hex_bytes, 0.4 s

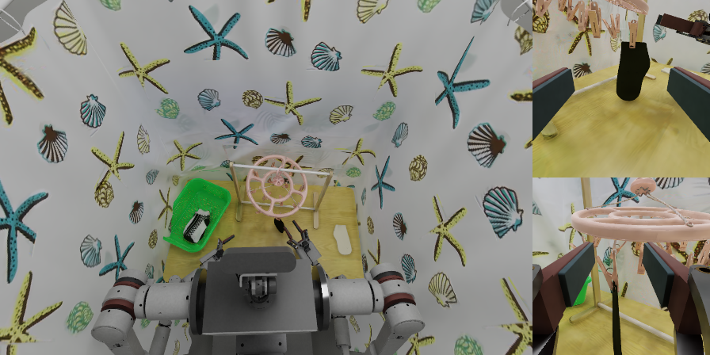R 118 1220 453, -55 -26 80, 83 0 56, 45. L -116 1261 387, 77 10 64, 64 0 -77, 77. Camera 1450, 1 86 51, 100 -1 0

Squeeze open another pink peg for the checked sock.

8156CB81B7EE87472968A80E7FA80A8048007F4003
